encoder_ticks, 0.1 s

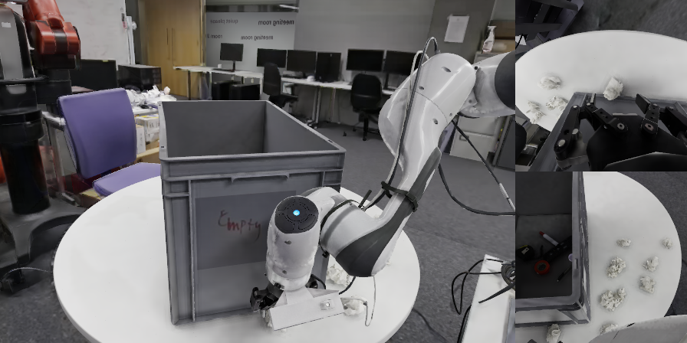R joints 16 39 29 -106 -53 126 114, 498 358 73, 21 -31 -93, 61 78 -13, 87. Camera 185 886 649, 56 -74 -37, -78 -62 5
2228,2493,2378,837,1449,3478,3340,87

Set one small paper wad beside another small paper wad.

2227,2496,2376,838,1447,3481,3340,87
